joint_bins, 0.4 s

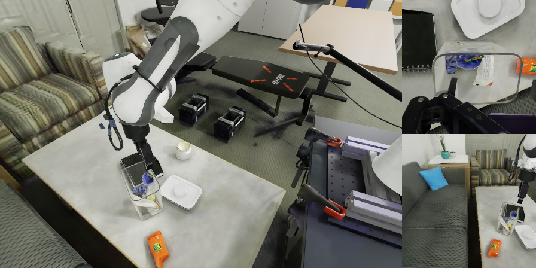R joints 5 63 4 -79 2 138 -50, 673 121 230, -10 7 -99, -81 57 12, 87. Camera 307 484 777, 30 -68 -66, -91 -41 0

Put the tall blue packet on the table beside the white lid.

129 129 127 129 127 128 129 253
